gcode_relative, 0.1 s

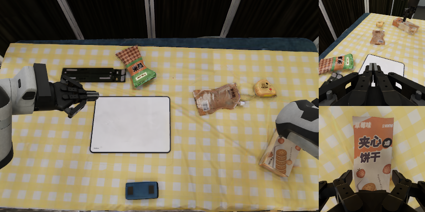R 404 -480 83, 0 0 -100, -51 -86 0, 77. L 475 171 251, 29 -76 -58, -93 -36 0, 1. Camera 207 -50 858, 37 3 -93, 4 -100 -2

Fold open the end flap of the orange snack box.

T1 G91 G1 X-0.6 Y0.3 Z0.8 A0.0 B0.0 C0.0 S85.0
T2 G91 G1 X0.0 Y0.0 Z0.0 A0.0 B0.0 C0.0 S0.2
